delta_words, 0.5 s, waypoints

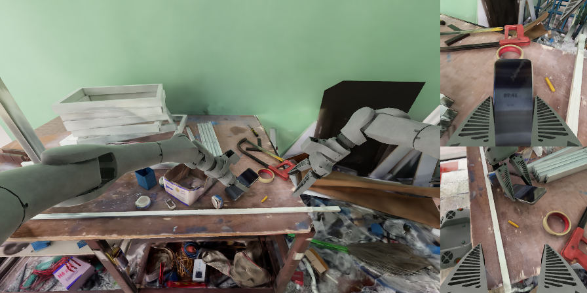R 307 526 538, -46 88 10, 22 0 98, 119. L 104 604 613, 56 76 34, 52 0 -86, 81. Base. Camera 655, 0 54 84, 100 -1 0

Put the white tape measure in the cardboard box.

R right 0 tipaway 0 L right 2 down 25 away 1 tipaway 0 close 2 B500500500
